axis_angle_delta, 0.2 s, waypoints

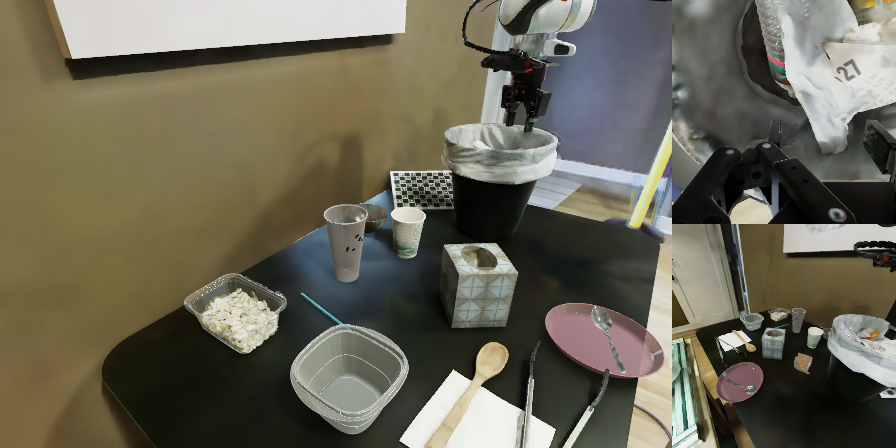R 567 -444 299, 0 0 -100, 88 -47 0, 64. Camera 209 607 552, 63 -63 -47, -72 -70 -3

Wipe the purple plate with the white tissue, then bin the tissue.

position: 0.0 -0.1 0.3; rotation: -0.90 -0.40 0.15 0.1; gripper: 6.5
